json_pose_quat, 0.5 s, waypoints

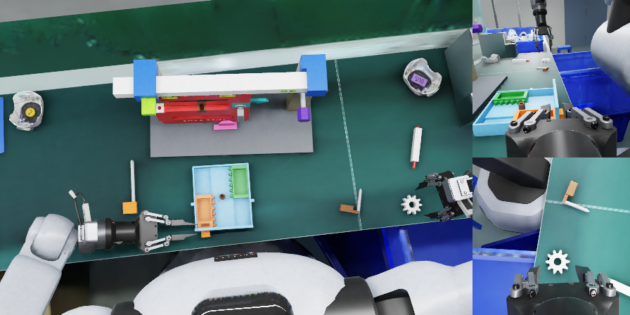R 181 -426 55, -5 26 -97, 99 17 0, 57. L 177 88 52, -5 -96 -26, -100 5 0, 20. Camera 120 -3 1273, 17 -2 -99, -11 -99 0
{"right": {"position": [0.181, -0.426, 0.055], "rotation": [0.101, -0.641, -0.757, -0.083], "gripper": 0.057}, "left": {"position": [0.177, 0.088, 0.052], "rotation": [0.440, 0.546, -0.577, 0.419], "gripper": 0.020}}

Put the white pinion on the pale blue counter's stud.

{"right": {"position": [0.180, -0.417, 0.015], "rotation": [0.100, -0.640, -0.757, -0.083], "gripper": 0.058}, "left": {"position": [0.172, 0.020, 0.034], "rotation": [0.438, 0.550, -0.572, 0.421], "gripper": 0.019}}
